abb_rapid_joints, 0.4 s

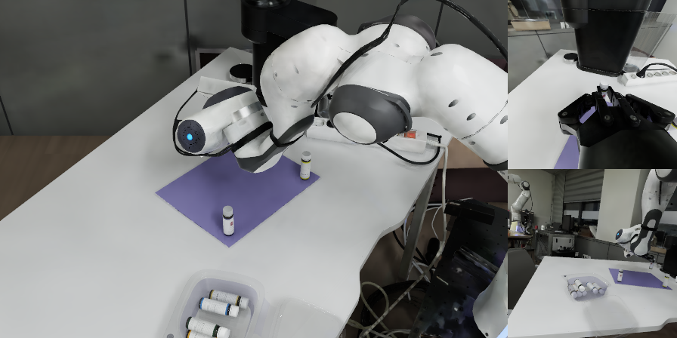R joints 11 58 -23 -84 -62 130 -53, 713 -264 112, 12 -88 -45, -99 -14 2, 21. Camera 112 762 962, 38 -66 -65, -87 -50 0
MoveAbsJ [11.3,58.1,-23.1,-84.2,-62.4,129.7,-53.1], vmax, fine, tool0;
g_MoveTo 21.5;

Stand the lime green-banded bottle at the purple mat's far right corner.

MoveAbsJ [11.3,64.5,-24.4,-78.5,-64.4,130.7,-50.2], vmax, fine, tool0;
g_MoveTo 0.0;
